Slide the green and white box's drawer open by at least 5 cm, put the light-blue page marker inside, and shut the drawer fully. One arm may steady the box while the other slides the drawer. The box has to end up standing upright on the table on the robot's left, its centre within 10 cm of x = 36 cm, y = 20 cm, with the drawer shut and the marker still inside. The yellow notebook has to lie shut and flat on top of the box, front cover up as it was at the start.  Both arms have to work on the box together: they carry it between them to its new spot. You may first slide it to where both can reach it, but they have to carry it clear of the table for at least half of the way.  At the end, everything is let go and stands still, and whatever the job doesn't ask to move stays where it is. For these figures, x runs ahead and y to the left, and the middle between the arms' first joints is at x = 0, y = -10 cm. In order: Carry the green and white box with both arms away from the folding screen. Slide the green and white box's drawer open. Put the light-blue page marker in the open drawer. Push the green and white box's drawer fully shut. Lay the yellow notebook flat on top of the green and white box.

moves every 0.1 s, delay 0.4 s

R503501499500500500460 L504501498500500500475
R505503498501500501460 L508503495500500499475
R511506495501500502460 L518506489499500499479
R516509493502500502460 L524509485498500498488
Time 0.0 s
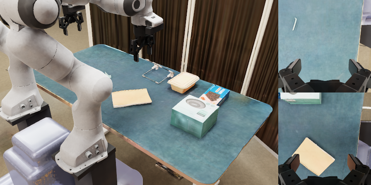C532 R507624517504600501437503422085e428542426 L410625601501600501436502423085e333541508

R520511492502500502460 L530511483
R520511492502500503460 L531511483498500498500
R519511492501500503460 L530511483
R519510493502500503466 L530510483498499498500
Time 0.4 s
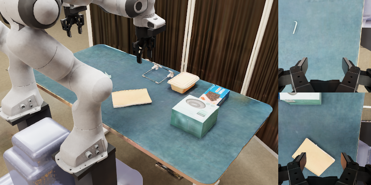C532 R511626515501600503437503423048e429541428 L417627596503600500436502424060e334540510

R519509492502500502476 L530509483498499498500
R519510492502500503485 L530509483498500498500
R519510492502500503495 L530510484498500498500
R520510493502500503500 L531510483498500498500
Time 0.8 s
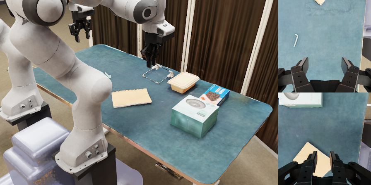C532 R518630512498600505437502423015e433539430 L427631590505600498436502423060e337538513

R519509492502500502500 L530510483498500498500
R519510493502499503500 L530510483498500498500
R519510493502499503499 L530510483498500498500
R520510493502500503499 L530510483498499498500
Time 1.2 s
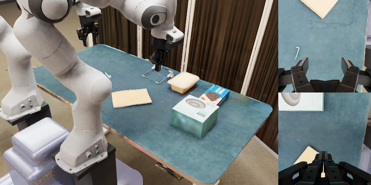C532 R526634508494599508436502423001e439537434 L441635581508599495436501424060e342536518

R519510492502500503499 L530510482498499498500
R518510492502500503499 L530510482498500498500
R519510492502500503499 L530510483498500498500
R519510493502500502499 L531510483498500498500
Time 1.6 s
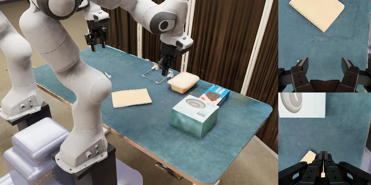C532 R533638505490599510437502423001e444535437 L451639575511599492436501423060e348534523

R519510493502500503499 L531510483498500498500
R519510493502500503499 L530510482498500498500
R520510493503500503499 L530510483498500498500
R519509493503500503499 L530510483498499498500
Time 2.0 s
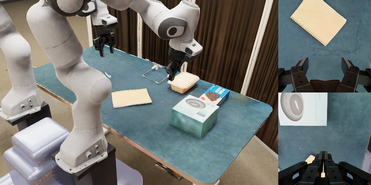C532 R540642502487598513437501423001e451534442 L463643568514599490436501423060e355533527

R518510492502500503499 L531510483498499498500
R519510492501500503499 L531510482498500498500
R519510493502500503499 L531510482498500498500
R519509493502500503499 L530510482498500498500
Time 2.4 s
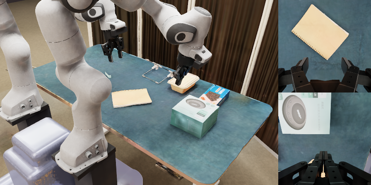C532 R547646499483597516436502423001e458534447 L475647561516598488436501423060e364534532

R519510492502500503499 L530510482498500498500
R519510492502500503499 L530510483498500498500
R519510492502500503499 L530510484
R519509491502500503499 L531511483498500498500
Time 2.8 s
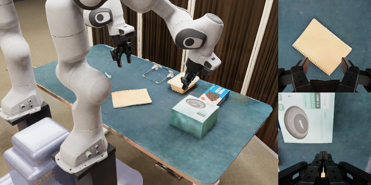C532 R555650495479596519436501423001e466534454 L487651553519597485436501423060e374535537

R519509492503500503499 L531510483
R519510492503500503499 L530510483498500498500
R519510492502499503499 L530510483498500498500
R519510493502499503499 L531511483498499498500
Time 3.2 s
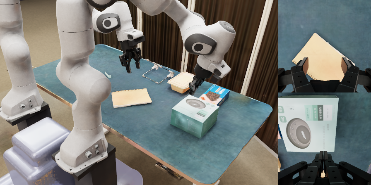C532 R562654492476595521436501423001e474536460 L499655546522596483435501424060e383538541

R519509492502500503499 L530511483498499499500
R519510491502500503499 L531510482498500498500
R519509492502500503499 L531510484
R519509493502500503499 L530511484499500498500
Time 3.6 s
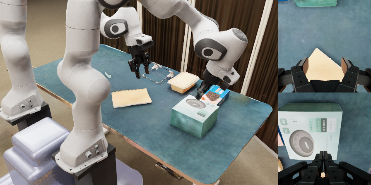C532 R570658489472593524436501423001e483540466 L511659539525595480436500423060e393543544

R519510492502500503499 L530511483499500498500
R519510492502500503499 L531510483498500498500
R519510493503500503499 L530511484
R518510493502500503499 L529510485498500499500
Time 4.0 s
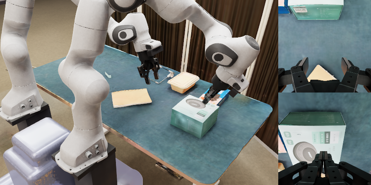C532 R577662485469591526436500423001e492545470 L523663531527594477435500424060e403549546

R516508493502500503499 L525509487
R513506495 L521507490499500498500
R511505496502500502499 L517506491
R508504496 L513505492
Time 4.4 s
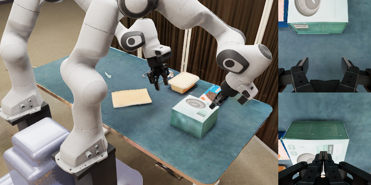C532 R584666482465589529436500423001e500552472 L534667524529592475435500424060e412556546

R507504497 L511504495499499500500
R506503498501500501499 L510504496
R505503499 L508504497
R505503497 L507503496
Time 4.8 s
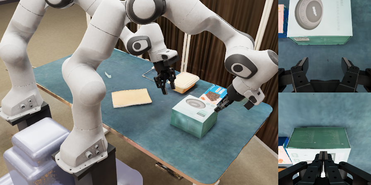C532 R589668480463588531436500423001e506556472 L541669520531591474435500424060e417562545

R504503498 L507502496
R504502499500500501499 L507503497500500499500
R504502499 L506504497
R503502499 L503503499
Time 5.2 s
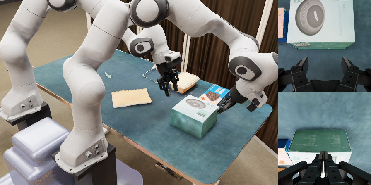C532 R591669479463587531436500423001e508559472 L545670518531591473436499423060e420565544

L502501500
hold
hold
hold
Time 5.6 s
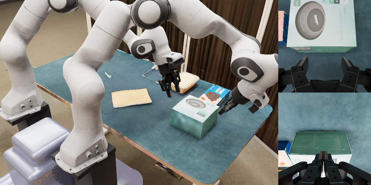C532 R592669479462587531436499423001e510560472 L546671517532591473436500423060e421566544

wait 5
R499505501 L501505500
R498509502 L502509500
R497520504 L504519499
R497524505 L505523499
R498520504 L504519499
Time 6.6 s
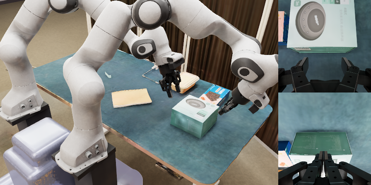C532 R592670479461587532436499424001e510561472 L546672517532591473436500423060e422568544

R499515503 L504514500
R499511503 L503510500
R498513503 L503512500
R498512502 L502511500
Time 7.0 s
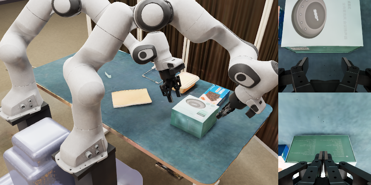C532 R590679481461587531436499424001e512563473 L548681517532591473436500423060e424572544

R499508501 L502507500
R499505501 L502504500
R499506501 L502506500
R499508501 L502507500
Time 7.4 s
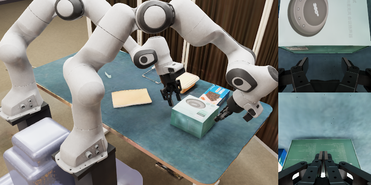C532 R590683482461587531436499424001e513564474 L549685517532591473436500423060e426575544

R499508501 L502507500
R500506501 L502504500
R500502501
hold
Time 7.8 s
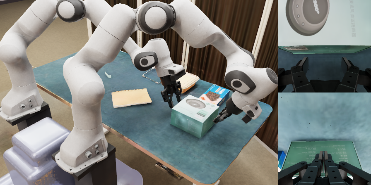C532 R589685483461587531436499424001e513565475 L549687517532591473436500423060e427576544

hold
hold
R499500500 L501500498
R498500501 L502500497
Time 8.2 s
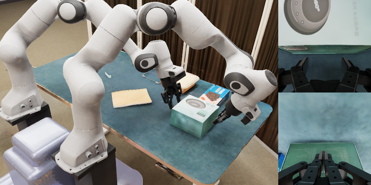C532 R589687483462587531436499424001e514566475 L549688517532591473436500423060e428578544

R496500503 L505500495
R495499505500499500499 L507500495
R495499505 L507501495
R495500504 L506500496
R495500502 L505500497
R494500503 L505500496
R494495504 L505495496
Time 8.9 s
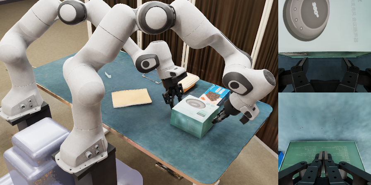C532 R588686485461587531436500423001e513565475 L552688514532591473435500424060e429579542

R493490504 L505490495
R493479504 L505479495
R492473504 L504470495
R492472505 L503469496
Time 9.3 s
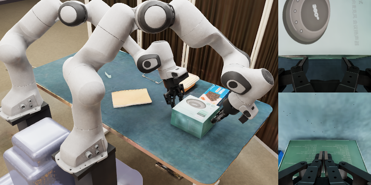C532 R588686485463587531436500423001e512563475 L552688514531591473435500424060e429579542

R491477505 L502474496
R491489504 L503486495
R492496504 L503493495
R492500504 L503497495
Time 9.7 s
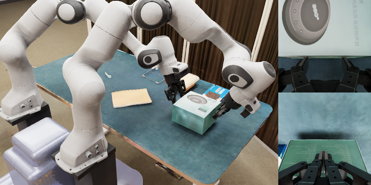C532 R588676485463588531436500423001e509560474 L553678514531591474435500424060e427576541

R493500504 L504497495
R493500504 L504496495
R493500504 L504496495
R493500504 L504497495
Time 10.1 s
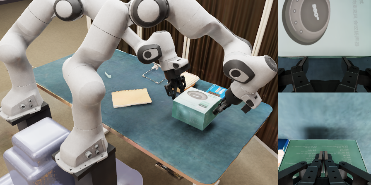C532 R588674485463588531436500423001e507558473 L552677514531591474435500424060e426573541

R493500504 L504497495
R493500504 L504496495
R493500504 L504496495
R493499504 L504496495
R493500504 L504496495
R493500504 L504496495
R489499507 L500496498
R485499510 L496496501
R475499516 L486496507
R467499520 L479495511
R462500522 L473495513
R461500523 L472495514
R462500522 L474495513
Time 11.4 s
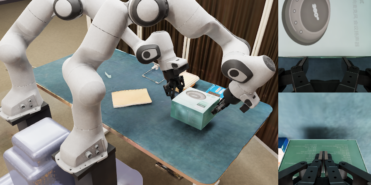C532 R583674488463587531436500423001e504555474 L548677518530592474435500424060e423570543

R462499522 L474495513
R462499522 L473494513
R462499521 L473494512
R462500522 L473495513
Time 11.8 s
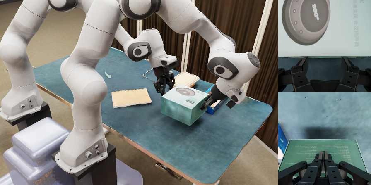C532 R571674496463587531436500423001e496549474 L535677525531592474435500424060e416562547

R463500522 L474496513
R463500522 L474496513
R463499522 L474495513
R463499522 L474495513
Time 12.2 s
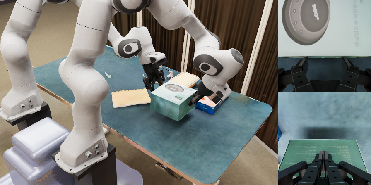C532 R560674502463587531436500423001e490545473 L524677532531591474435500424060e410556551

R463499522 L474495513
R463500523 L474495513499499499500
R463500522 L474495513
R463499522 L475495513
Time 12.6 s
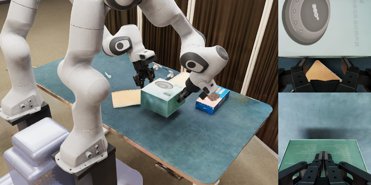C532 R547674510462587531436500423001e483541471 L512677540531591473435500424060e402551554

R463499522 L474496513
R462499522 L474496513
R463499522 L474496513
R463499522 L474495513
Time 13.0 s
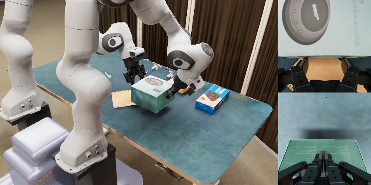C532 R535674518462587531436500423001e476538469 L500676547531591473436499423060e395546555

R463499522 L474495513
R463499522501499501499 L474496513
R463499522 L475496513
R463499522 L475496513
